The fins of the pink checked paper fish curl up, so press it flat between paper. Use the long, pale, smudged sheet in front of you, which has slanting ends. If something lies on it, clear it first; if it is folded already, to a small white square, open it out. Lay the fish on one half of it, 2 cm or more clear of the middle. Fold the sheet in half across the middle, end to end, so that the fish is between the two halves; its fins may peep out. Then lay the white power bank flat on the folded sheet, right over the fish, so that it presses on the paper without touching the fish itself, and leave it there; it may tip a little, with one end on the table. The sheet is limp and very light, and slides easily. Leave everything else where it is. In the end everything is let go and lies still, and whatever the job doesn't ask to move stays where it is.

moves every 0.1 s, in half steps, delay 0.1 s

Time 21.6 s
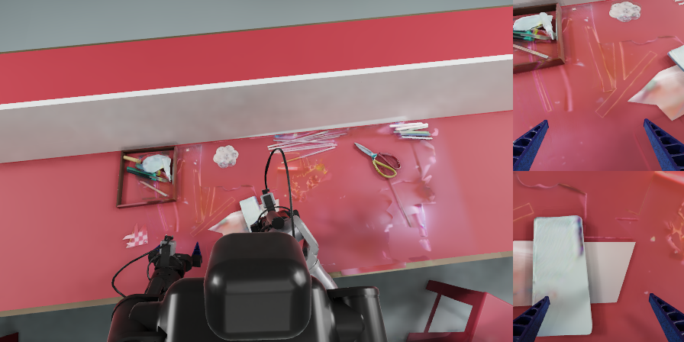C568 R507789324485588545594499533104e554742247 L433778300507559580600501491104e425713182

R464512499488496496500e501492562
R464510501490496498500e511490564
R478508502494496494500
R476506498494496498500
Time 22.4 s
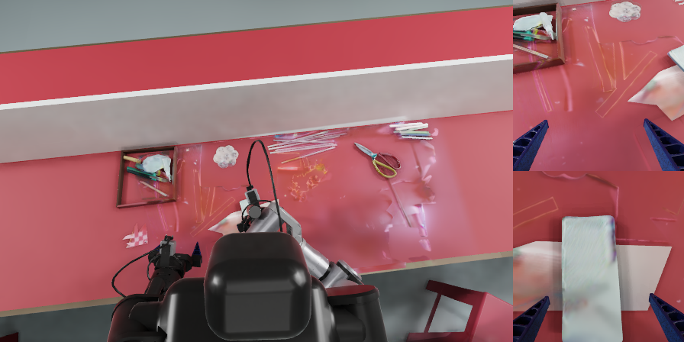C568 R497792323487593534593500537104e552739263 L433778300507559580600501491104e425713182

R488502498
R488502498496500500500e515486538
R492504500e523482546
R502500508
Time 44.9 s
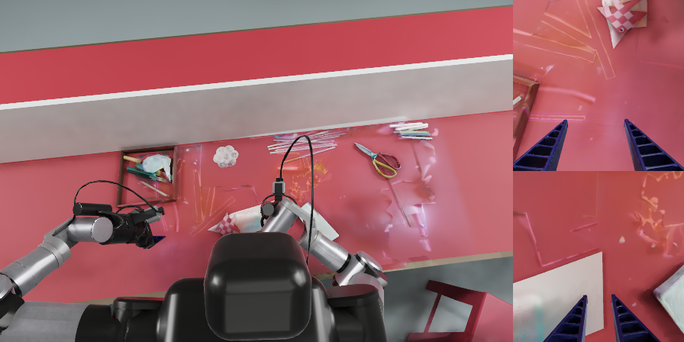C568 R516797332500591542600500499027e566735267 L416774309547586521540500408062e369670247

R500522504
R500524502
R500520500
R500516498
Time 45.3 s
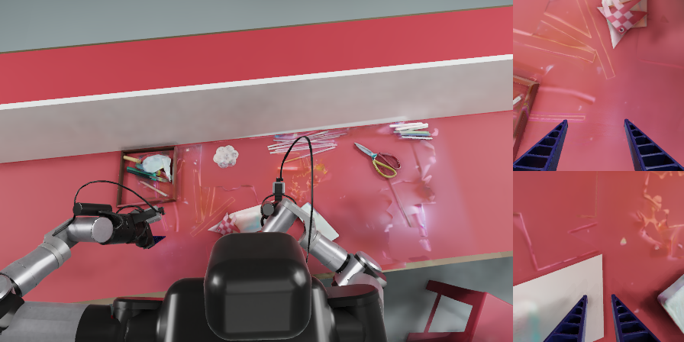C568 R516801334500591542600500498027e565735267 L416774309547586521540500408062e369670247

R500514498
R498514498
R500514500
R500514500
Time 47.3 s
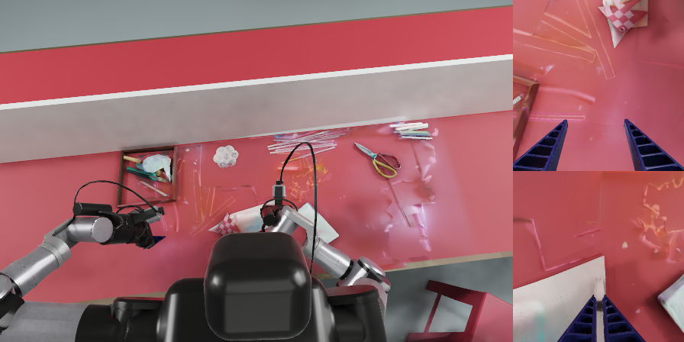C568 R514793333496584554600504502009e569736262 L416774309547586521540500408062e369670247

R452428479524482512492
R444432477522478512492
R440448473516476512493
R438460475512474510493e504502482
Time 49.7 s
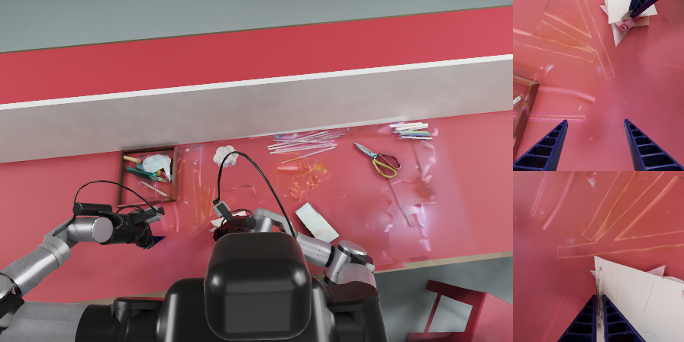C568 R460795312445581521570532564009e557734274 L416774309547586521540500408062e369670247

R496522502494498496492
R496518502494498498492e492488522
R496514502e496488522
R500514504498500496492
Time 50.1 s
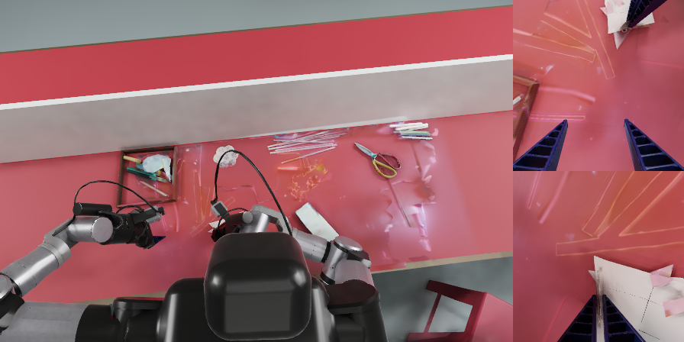C568 R459798312445582517570534563009e555732277 L416774309547586521540500408062e369670247

R500514502
R498512502496498498492
R498512500
R498506504498500498492
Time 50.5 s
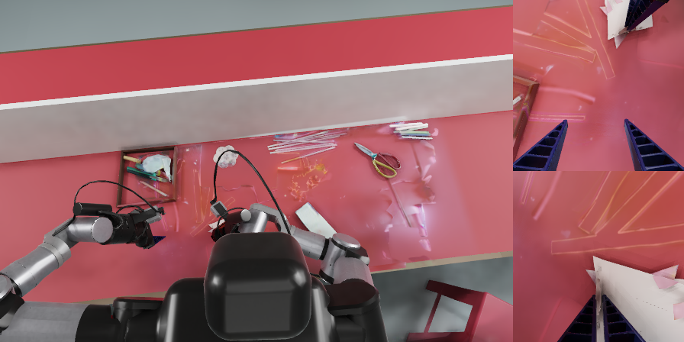C568 R458801312446583514569534563009e554731279 L416774309547586521540500408062e369670247

Re498492514
Re502492512
R502502504
hold
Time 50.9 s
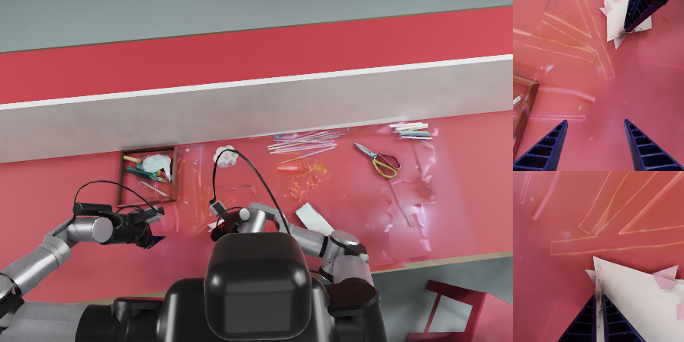C568 R458801312447583514570534563009e554731280 L416774309547586521540500408062e369670247

hold
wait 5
R500500500500500500514
R500500500500500500514
R500500500500500500511
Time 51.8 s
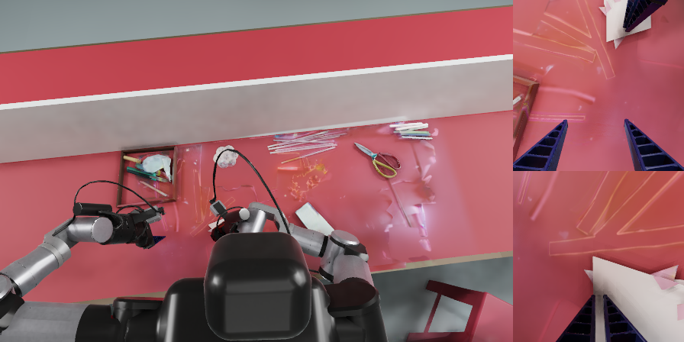C568 R458801312447584514570534563020e554731280 L416774309547586521540500408062e369670247

hold
hold
hold
hold
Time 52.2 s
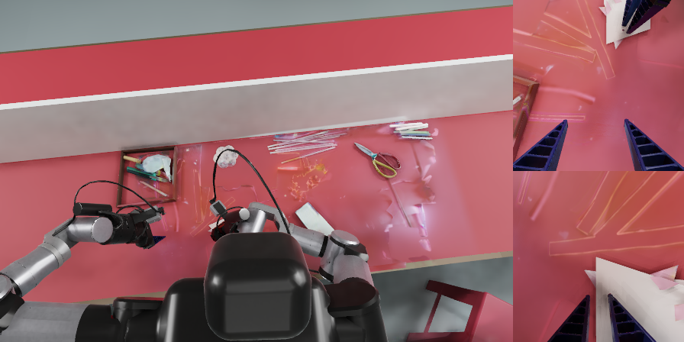C568 R458801312447584514570534563021e554731280 L416774309547586521540500408062e369670247

hold
hold
R520462504500500498506
R540424505500500498506
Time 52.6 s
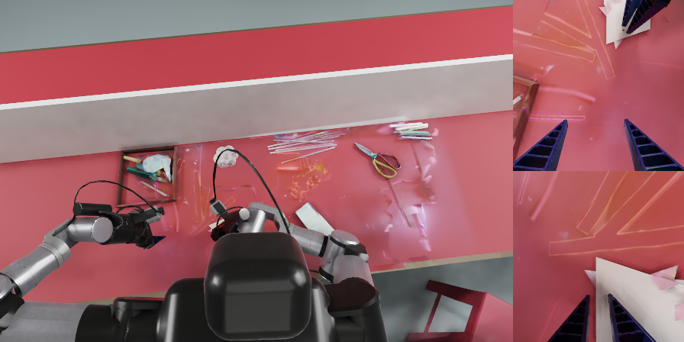C568 R460799312448584513570534562024e556730281 L416774309547586521540500408062e369670247

R552434521504500498523
R558470527504500496520
R566488531504502492511
R540490521
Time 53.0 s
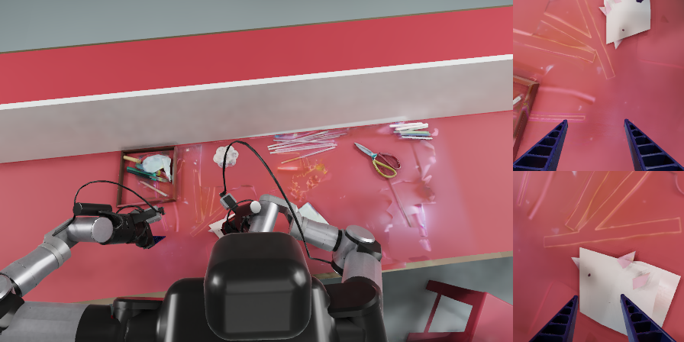C568 R472791317451586515572530562046e564726283 L416774309547586521540500408062e369670247

R540490519502500496519
R554490525502500494519
R569490535504502492511
R540492519
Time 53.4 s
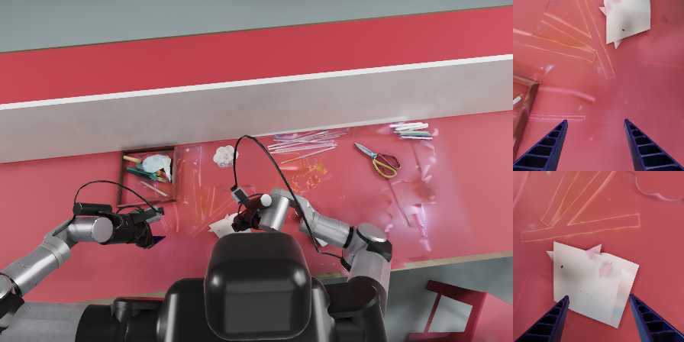C568 R483789322455588517574526562065e570723284 L416774309547586521540500408062e369670247

R542492517502500496520e524496492
R556492517502500494520
R572494525504502492511
R544494513
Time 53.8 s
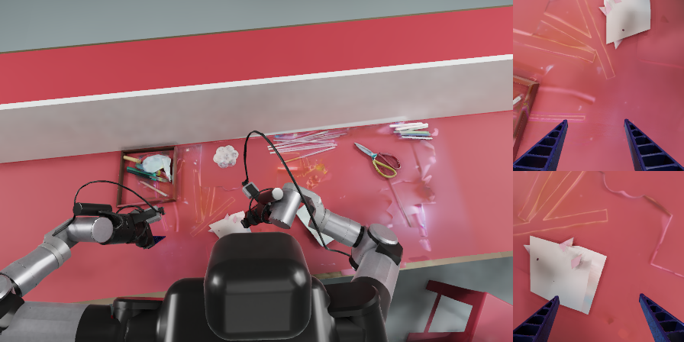C568 R495788326459589519575521562085e577720283 L416774309547586521540500408062e369670247

R546496509502500496519
R560498507502500494519
R574500511504502492510
R544498503
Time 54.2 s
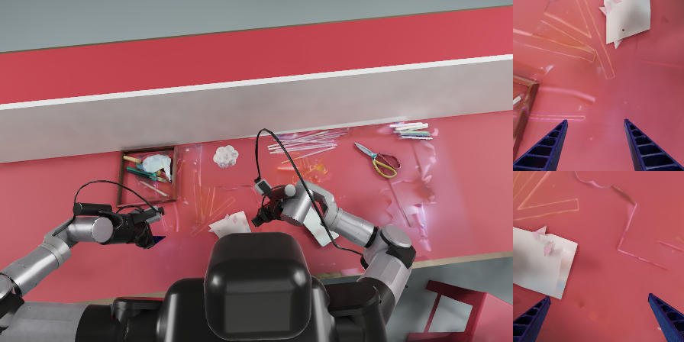C568 R506788328463590521576517562103e583717281 L416774309547586521540500408062e369670247

R544500499502500496500
R558500495502500494500
R574504495502502492500
R544502495
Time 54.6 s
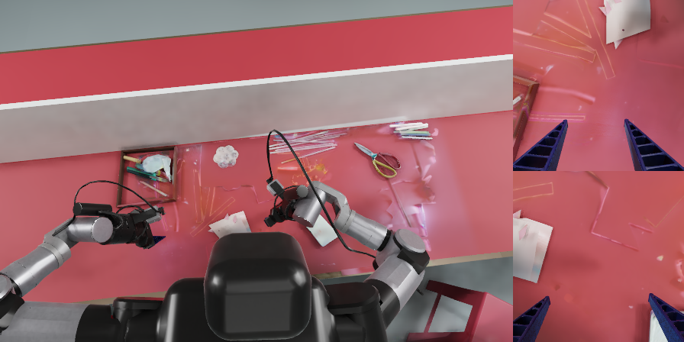C568 R517788328467592522577513562103e590714277 L416774309547586521540500408062e369670247

R544504489502500496500e524496472
R558506485504500494500e531492464
R574510481502502492500
R544504487
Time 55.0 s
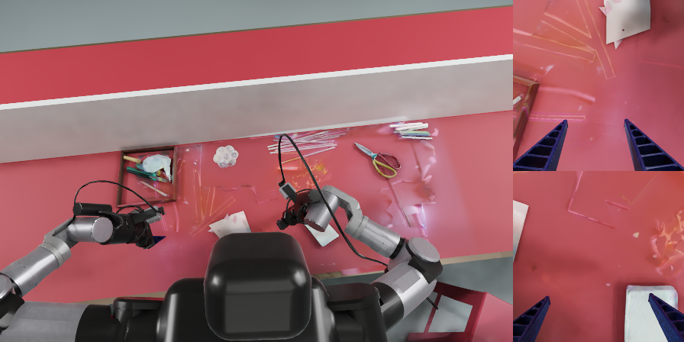C568 R529790326471593524578509561103e596712271 L416774309547586521540500408062e369670247

R542504485502500496500
R554506481504500494500
R566512477502502492500
R542506483
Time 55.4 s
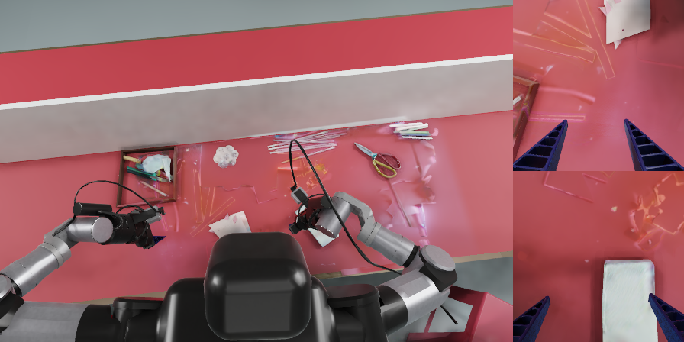C568 R539792322475593525579505561103e602708266 L416774309547586521540500408062e369670247

R536504487502500496500
R534504488
R534506486502500496500
R526504490
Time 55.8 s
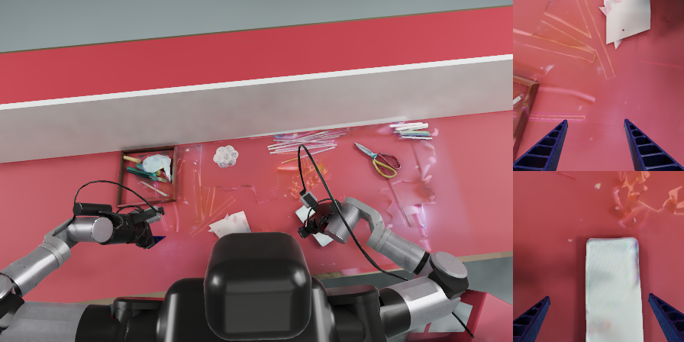C568 R547793320477594527580502560103e606704262 L416774309547586521540500408062e369670247

R520502492
R516500494500500498500
R514500496
R512500496
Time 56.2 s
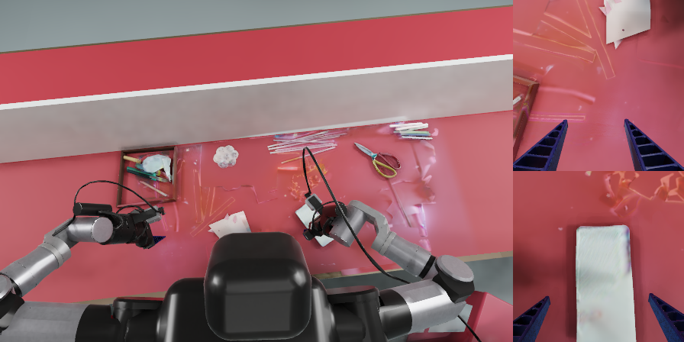C568 R550793319478594527580501560103e607703260 L416774309547586521540500408062e369670247

R512502496
R512502496500500498500
R512502496
R508500496
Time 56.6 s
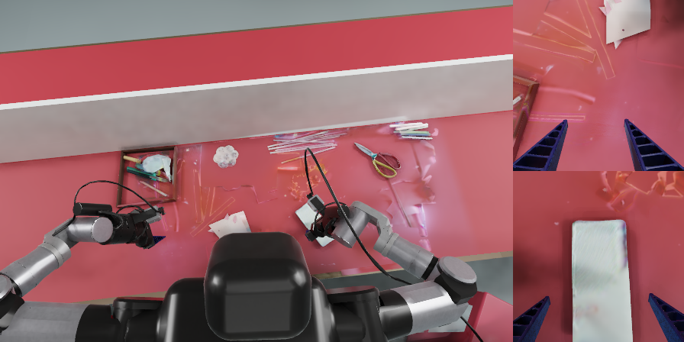C568 R552794318479594527580501560103e608702259 L416774309547586521540500408062e369670247

R504500498
hold
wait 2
R498516502502498498500
R498528504
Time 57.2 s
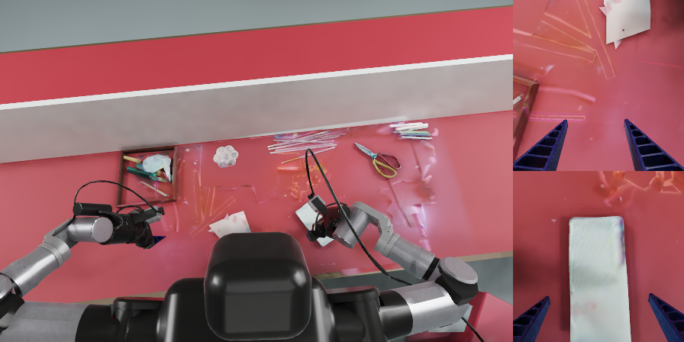C568 R553794319479594528579499561103e608702259 L416774309547586521540500408062e369670247

R496532498
R500526500498498500500
R498518500
R500514502
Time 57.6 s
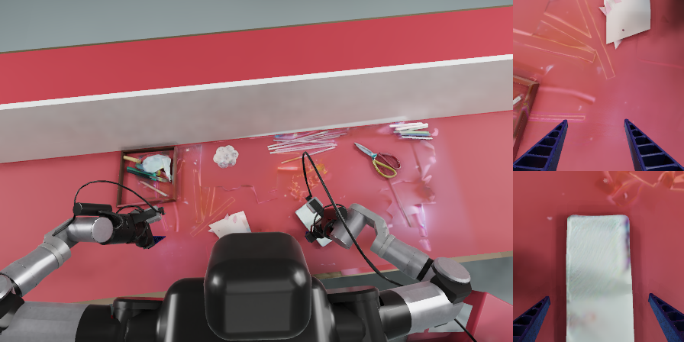C568 R552800318479594527579500562103e606705259 L416774309547586521540500408062e369670247

R498514500
R500514498
R500512498
R502514498
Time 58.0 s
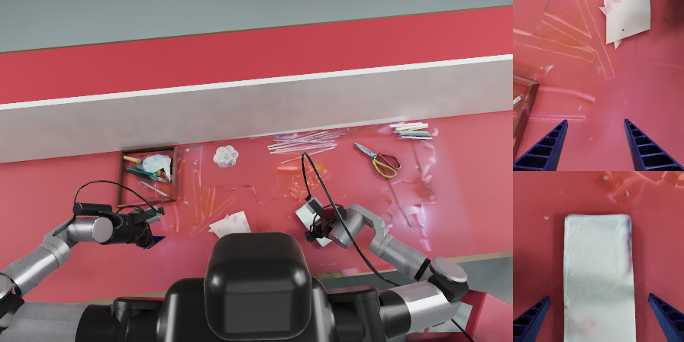C568 R552802319479594527579500562103e605707259 L416774309547586521540500408062e369670247

R502514498
R502510498
R500506498500500500460
R500504498500500500460
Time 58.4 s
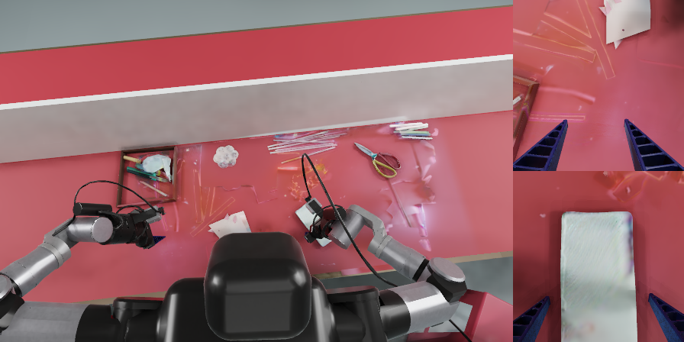C568 R552803319479594527579500562089e605707259 L416774309547586521540500408062e369670247

R500502498500500500469
R500502498500500500485
R500502498500500500485
R500502498500500500485
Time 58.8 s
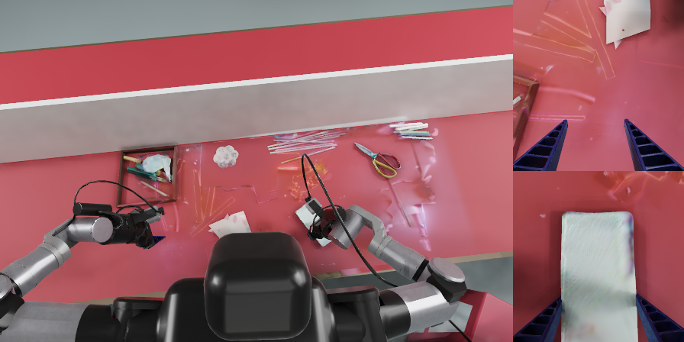C568 R552804319479594527579500562074e605706260 L416774309547586521540500408062e369670247

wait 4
R492458500
R484416502500496500490
R456426523502482502490
R436462529502470500490
R444484521502476500490
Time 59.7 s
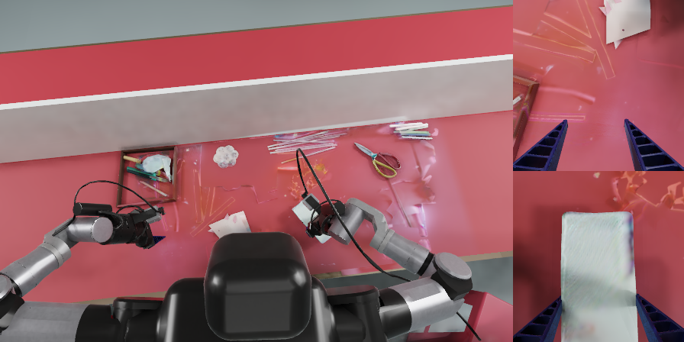C568 R545792321476594524571500570074e605704264 L416774309547586521540500408062e369670247

R448486521502478500490
R440490521500472500490
R438488523500474502490
R442490523500476500490
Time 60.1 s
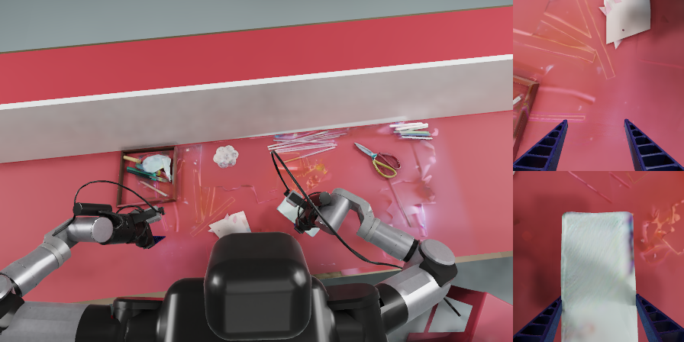C568 R533790324472594519558500582074e599707273 L416774309547586521540500408062e369670247

R436490521500474500490
R440490519502476500490
R444492515502476500490
R436496509500472500490
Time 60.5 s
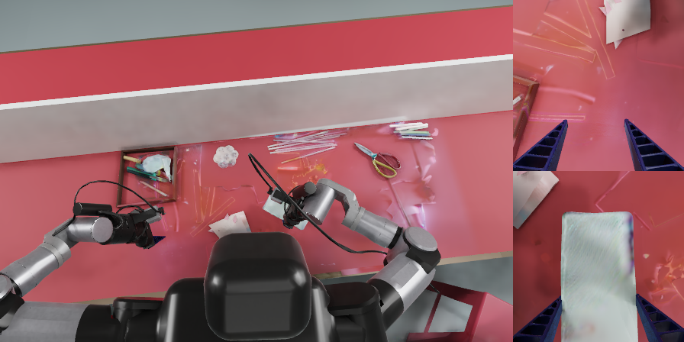C568 R521788327469594514542500591074e591710281 L416774309547586521540500408062e369670247

R442496509500476500490e456516529
R444498503500476500490e454516527
R436498499500472500490
R444498499500476500490
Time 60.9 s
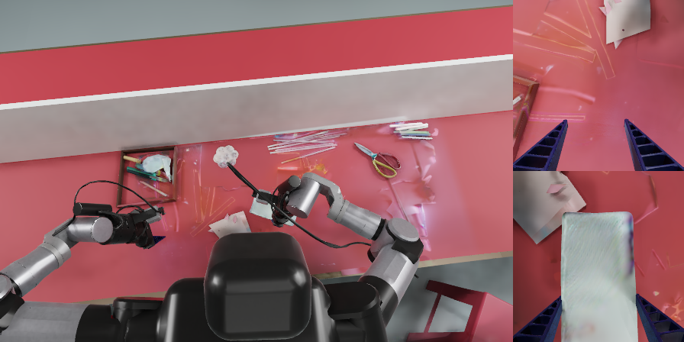C568 R508788328466594508523500597074e582713287 L416774309547586521540500408062e369670247

R446502495500476500490
R440506487500472498490
R442504485500476500490
R448506483500478500490
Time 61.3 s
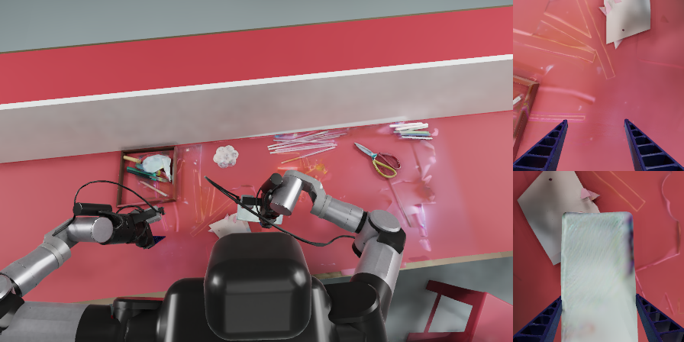C568 R495789325466594501503500600074e572714292 L416774309547586521540500408062e369670247

R442510479500474500490
R444508477500474500490
R446510479500476500490
R442512475500474500490
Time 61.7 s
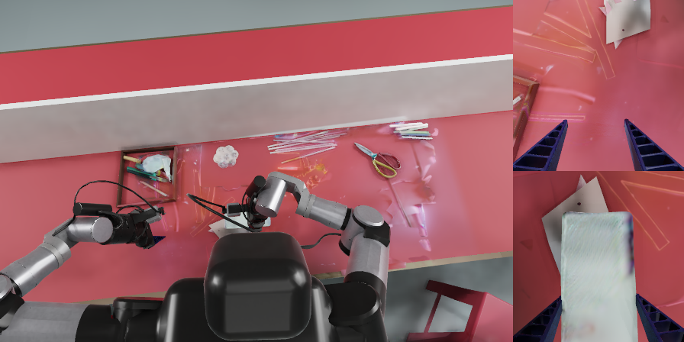C568 R485791321466594495486500599074e563715295 L416774309547586521540500408062e369670247

R444510475500476500490
R452512481500478500490
R458514485500482500490
R464514487500484500490e462510497
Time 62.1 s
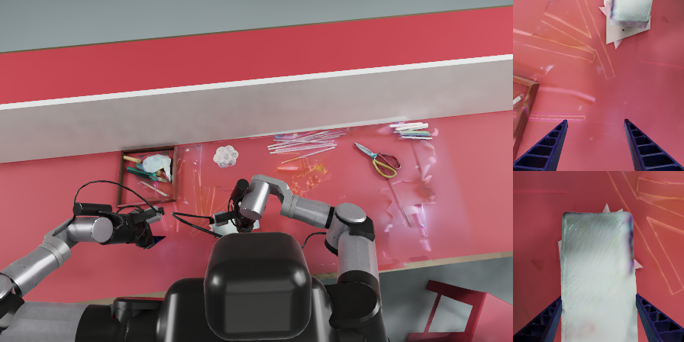C568 R475794316467594489470500595074e554716296 L416774309547586521540500408062e369670247

R474512488502488500490
R486514494
R496518498
R498518500
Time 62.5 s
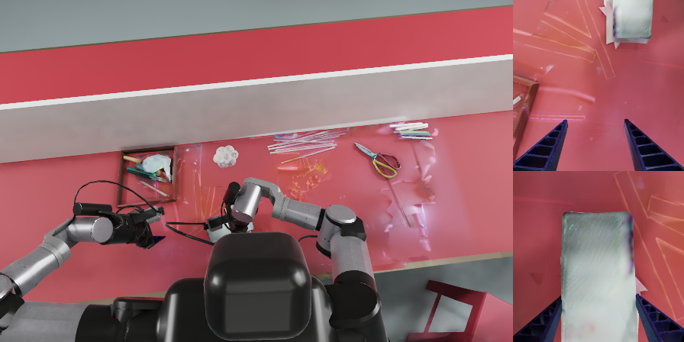C568 R471797314468594489465500594074e550718295 L416774309547586521540500408062e369670247

R498514500
R498512500
R498512500
R498512498
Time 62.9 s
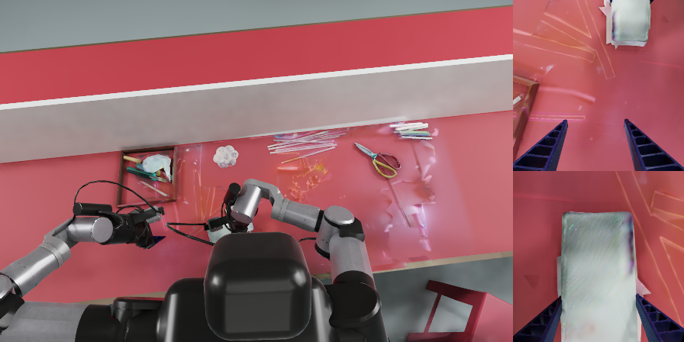C568 R471800314468594488465500594074e549718295 L416774309547586521540500408062e369670247

R498510498e496494506
R498506498e498490508
R502502502
hold
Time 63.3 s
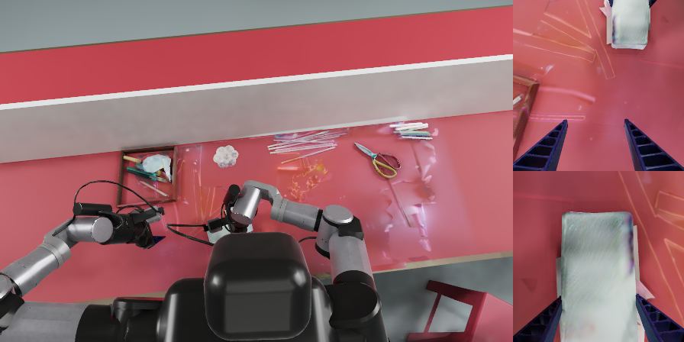C568 R471801314468594488465500594074e549718295 L416774309547586521540500408062e369670247

hold
hold
R502500502500500500525
R500500502500500500525
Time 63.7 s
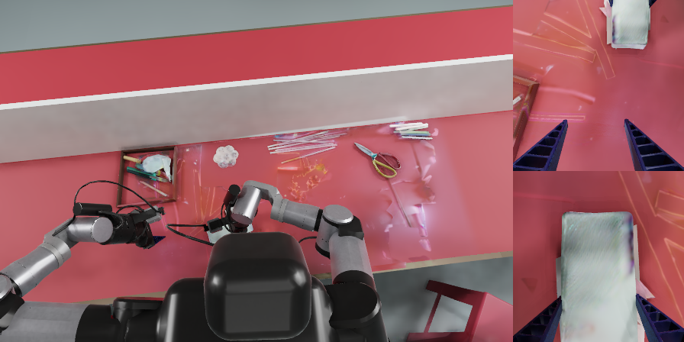C568 R471801314468594488465500594080e549718295 L416774309547586521540500408062e369670247

R500500502500500500518
hold
hold
hold
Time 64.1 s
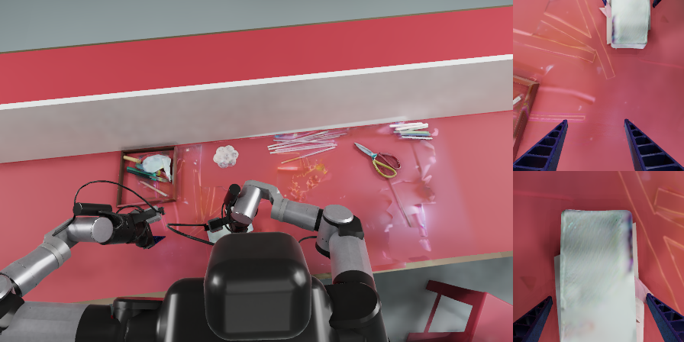C568 R471801314468594488465500594098e549717295 L416774309547586521540500408062e369670247

hold
R506460502
R514422504
R530408514
